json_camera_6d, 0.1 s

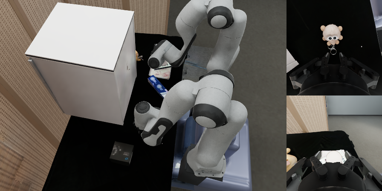R 137 -296 1597, 23 -34 91, 96 23 -16, 85. L 0 227 1349, 1 52 85, 82 48 -30, 38. Camera 1317, 0 -52 -85
{"right": {"position": [0.137, -0.296, 1.597], "rotation": [0.154, -0.914, -0.376, 0.960, 0.229, -0.161], "gripper": 0.085}, "left": {"position": [0.000, 0.227, 1.349], "rotation": [0.571, -0.704, 0.424, 0.821, 0.484, -0.302], "gripper": 0.038}}

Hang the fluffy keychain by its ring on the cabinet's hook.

{"right": {"position": [0.135, -0.294, 1.557], "rotation": [0.135, -0.953, -0.272, 0.973, 0.179, -0.143], "gripper": 0.085}, "left": {"position": [-0.004, 0.234, 1.367], "rotation": [0.566, -0.708, 0.423, 0.825, 0.483, -0.295], "gripper": 0.038}}
